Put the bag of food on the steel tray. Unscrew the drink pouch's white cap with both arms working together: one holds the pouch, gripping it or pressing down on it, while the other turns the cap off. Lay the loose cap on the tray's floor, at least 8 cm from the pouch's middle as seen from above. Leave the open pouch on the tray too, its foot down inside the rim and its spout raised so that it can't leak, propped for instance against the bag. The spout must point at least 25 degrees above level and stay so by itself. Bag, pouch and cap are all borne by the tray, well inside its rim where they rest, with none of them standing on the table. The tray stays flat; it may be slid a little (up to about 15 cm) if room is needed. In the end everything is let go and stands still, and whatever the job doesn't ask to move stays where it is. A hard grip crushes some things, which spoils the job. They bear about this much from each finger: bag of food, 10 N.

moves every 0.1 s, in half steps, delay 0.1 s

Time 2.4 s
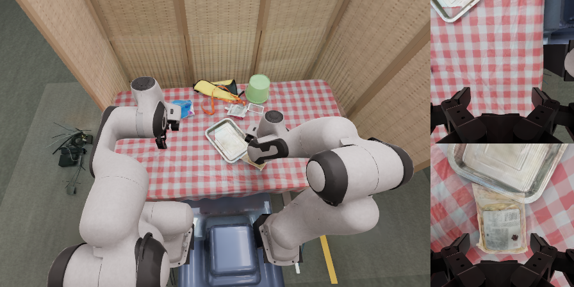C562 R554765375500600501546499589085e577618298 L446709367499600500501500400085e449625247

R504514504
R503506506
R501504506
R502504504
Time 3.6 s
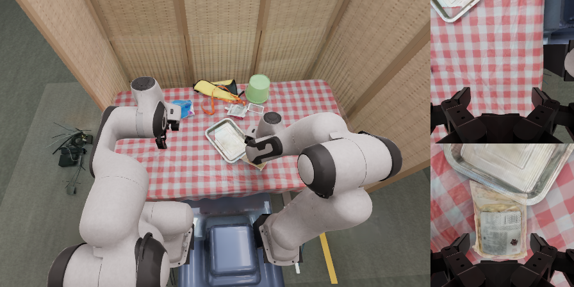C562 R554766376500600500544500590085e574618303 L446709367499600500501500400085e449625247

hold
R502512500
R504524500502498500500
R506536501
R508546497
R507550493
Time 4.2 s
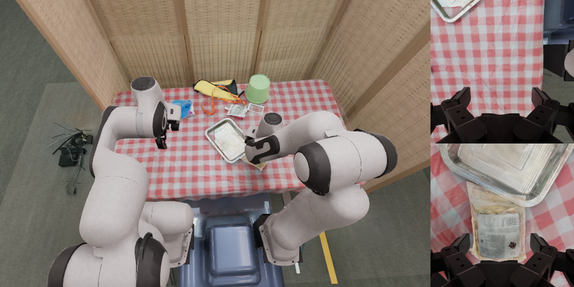C562 R554769377499600501544499590085e571619306 L446709367499600500501500400085e449625247

R507552491
R503550490
R501548490
R499536492
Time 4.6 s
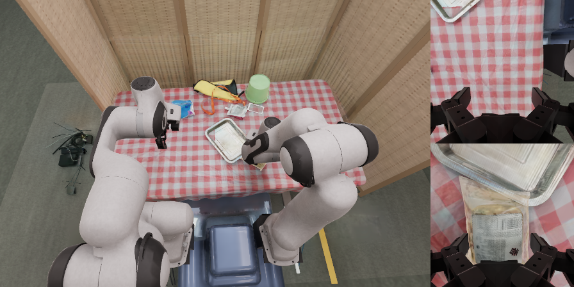C562 R555776376499600501545499590085e564621311 L446709367499600500501500400085e449625247

R502524496
R502512500498498498489
R502504502498498500489
R500500502500500502492
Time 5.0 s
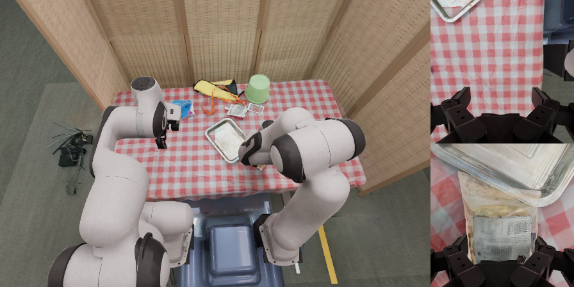C562 R555779375501600501544499590074e560622314 L446709367499600500501500400085e449625247

hold
hold
hold
hold
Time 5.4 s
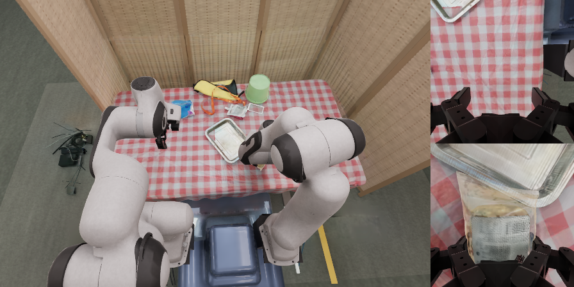C562 R555779375500600501544499590074e560622314 L446709367499600500501500400085e449625247

hold
hold
hold
R503496486
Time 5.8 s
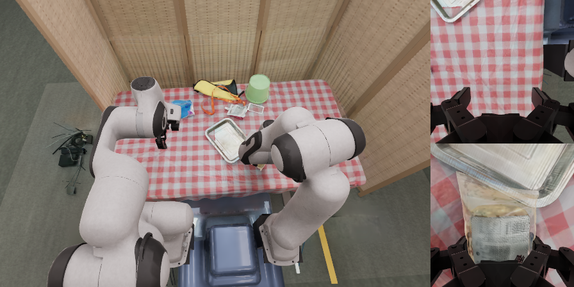C562 R555779375500600501544499590074e561622314 L446709367499600500501500400085e449625247

R508492477
R510480473
R513468469
R508442473
R496420478
R487406483499504506500
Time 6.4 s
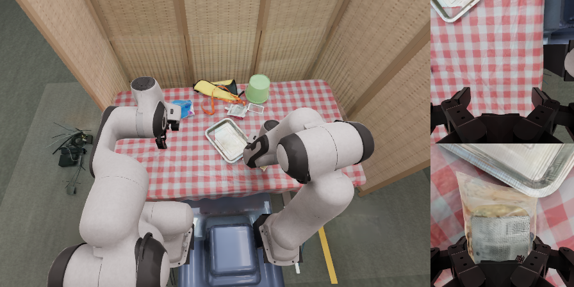C562 R559775374503600500541498591074e567620309 L446709367499600500501500400085e449625247

R483400486501506508500
R487414489501506506500
R491428489502506504500
R493454487500506502500
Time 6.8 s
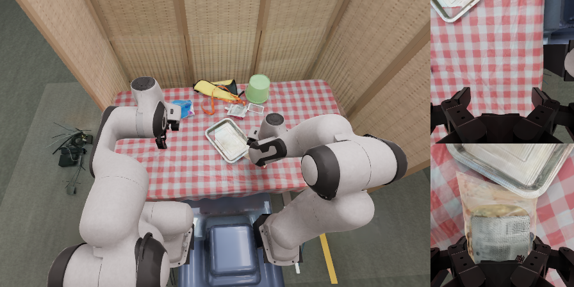C562 R557764374500600501542499591074e577618299 L446709367499600500501500400085e449625247

R495472486
R497484486
R499490486
R501492488
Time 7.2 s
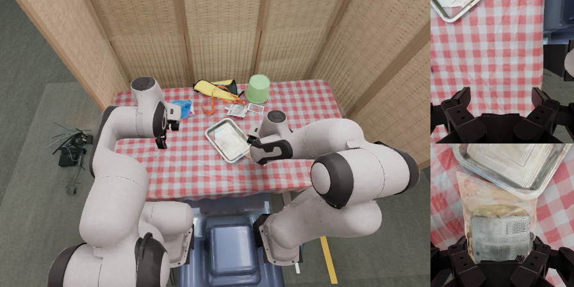C562 R556761374500600500542500591074e580617295 L446709367499600500501500400085e449625247

R501492488
R499492490
R499492492
R499494494
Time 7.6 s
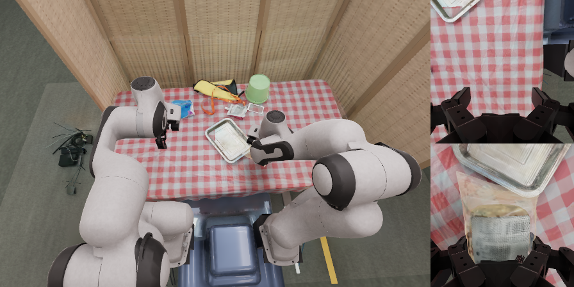C562 R556761373501600500543500590074e581617294 L446709367499600500501500400085e449625247

R500498496
hold
hold
hold
